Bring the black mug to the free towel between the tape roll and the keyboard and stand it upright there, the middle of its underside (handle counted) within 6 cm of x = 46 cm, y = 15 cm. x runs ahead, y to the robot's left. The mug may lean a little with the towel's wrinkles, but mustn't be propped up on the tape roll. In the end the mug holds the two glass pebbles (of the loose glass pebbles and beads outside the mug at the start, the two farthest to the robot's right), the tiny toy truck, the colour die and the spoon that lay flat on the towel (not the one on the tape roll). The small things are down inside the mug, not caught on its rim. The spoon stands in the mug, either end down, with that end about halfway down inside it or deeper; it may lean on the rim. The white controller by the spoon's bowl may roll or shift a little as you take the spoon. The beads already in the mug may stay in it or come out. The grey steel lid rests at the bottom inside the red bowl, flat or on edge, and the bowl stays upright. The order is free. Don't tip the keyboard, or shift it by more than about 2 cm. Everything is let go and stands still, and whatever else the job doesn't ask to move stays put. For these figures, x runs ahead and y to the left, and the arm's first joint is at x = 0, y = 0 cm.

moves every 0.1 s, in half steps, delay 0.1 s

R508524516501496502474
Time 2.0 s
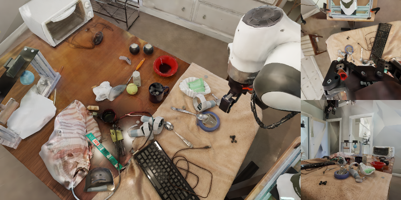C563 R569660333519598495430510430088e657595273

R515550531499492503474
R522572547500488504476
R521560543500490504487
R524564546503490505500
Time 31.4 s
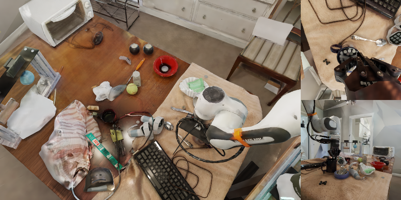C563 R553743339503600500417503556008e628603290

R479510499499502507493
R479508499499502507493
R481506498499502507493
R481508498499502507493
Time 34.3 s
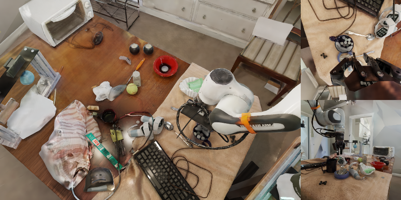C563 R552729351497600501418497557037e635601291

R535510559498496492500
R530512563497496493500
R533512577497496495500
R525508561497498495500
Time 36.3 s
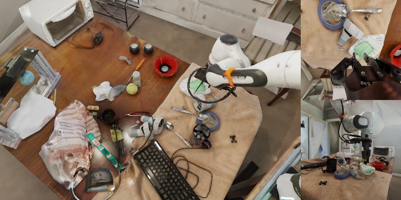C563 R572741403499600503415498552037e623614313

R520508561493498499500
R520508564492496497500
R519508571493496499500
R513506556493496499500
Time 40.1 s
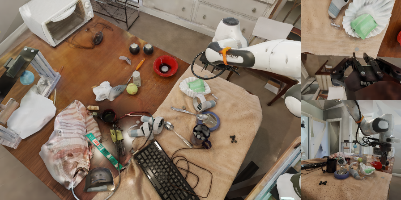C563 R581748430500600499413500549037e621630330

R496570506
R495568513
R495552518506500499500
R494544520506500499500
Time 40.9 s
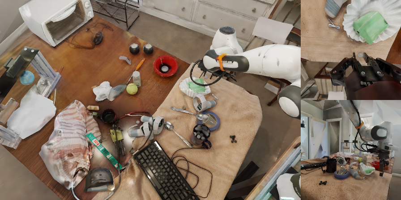C563 R581759427500600496413502549037e620635332

R492534524507500501500
R492534524507500501500
R492528524509500500500
R492522526509500500500
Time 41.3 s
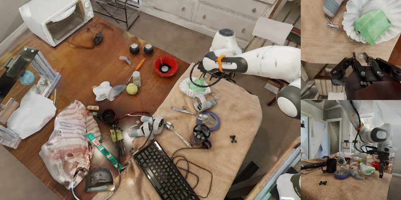C563 R581762426500600496413502549037e620636333

R492518524507500501500
R492514524507500501500
R492514524507500501500
R493514523507500501500
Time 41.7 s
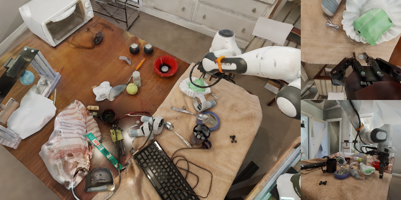C563 R581763427500600497413502549037e619637333

R494514520
R496512515
R498506510
R498504505
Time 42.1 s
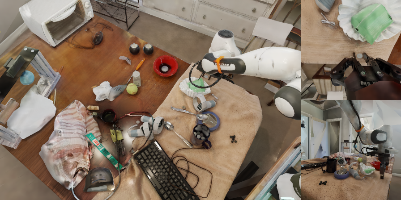C563 R580764429500600499413500549037e619638333

R501504502
R502504499
R502504499
R502504499
R502504499
R502504499
R502504499
R502504499
R502504499
R502504499
R502504499499500498464
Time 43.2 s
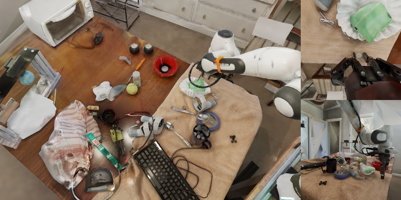C563 R580764430499600500413500549037e619638334

R502504499499500498464
R503504496499500498467
R505504493499500498477
R507504492498500496480
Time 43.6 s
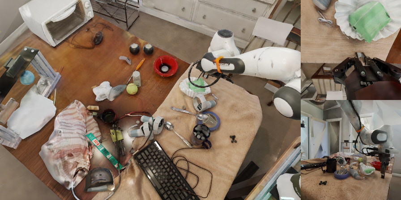C563 R580764431499600500413499549021e619638334

R507504492499500498480
R507458492499500498480
R507410492
R502370472498498496490
R496334446496496497490
R496358442496496497490
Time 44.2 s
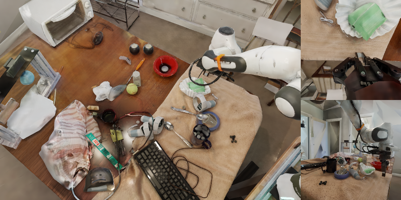C563 R579758432499600502413498549021e619636332

R500388416496494495490
R504422398496492495490
R506438382495492494490
R509448403497494495490
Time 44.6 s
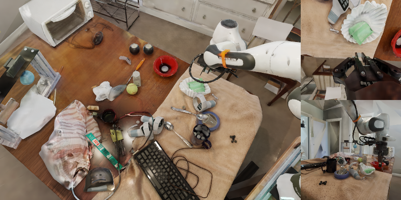C563 R576745424498600501411498546021e621626326

R506450402500494496490
R503454401501492497490
R501456391503490496490
R502460408503492496490
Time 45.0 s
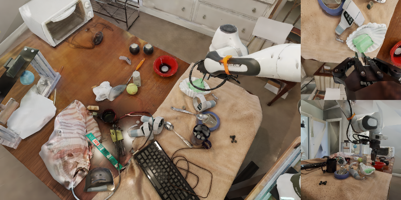C563 R574742412499600499409500542021e622620320

R500458402504492498490
R501458400502492499490
R498458390502490499490
R501460409502492499490
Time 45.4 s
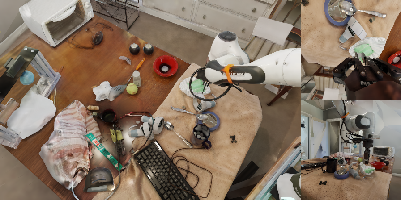C563 R571741401500600498407501538021e623615314

R499458405504492500490
R497458402504492500490
R495460392504490500490
R498462408504492500490
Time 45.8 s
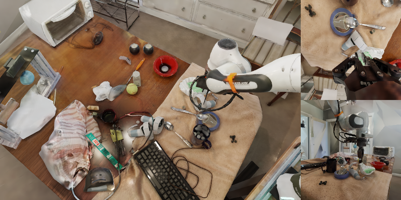C563 R569740389500600498406501534021e626610308

R500460407503492501490
R501460404503492501490
R496460395504490500490
R501462413504492500490
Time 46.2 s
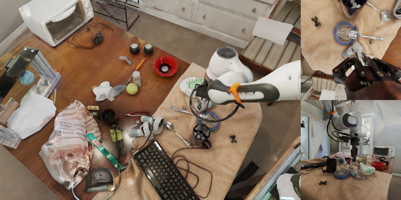C563 R566739378500600498404501530021e629607303

R498462408504492500490
R499464405504490500490
R497464397504490500490
R501466415504492500490
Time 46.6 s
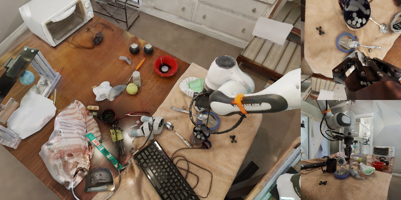C563 R563737366501600498403501525021e631604298

R501464413505492502490
R502464412505490502490
R500464407505490502490
R501466420505492502490
